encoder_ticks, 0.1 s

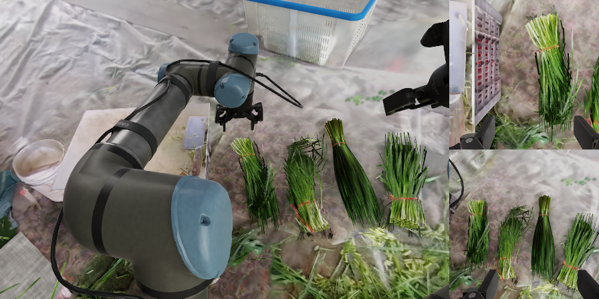R joints -74 -55 -111 -77 82 15, 383 -364 604, 48 -1 -88, -1 -100 1, 88. L joints -109 -122 -72 -80 96 -17, 618 -25 349, 0 11 -99, -5 -99 -11, 87. Camera 16 8 1046, 60 2 -80, -11 -99 -11
1210,1419,785,1169,2986,2216,88,809,664,1228,1140,3144,1856,87

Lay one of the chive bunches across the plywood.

1210,1419,785,1169,2986,2216,88,759,588,1263,1165,3167,1780,88
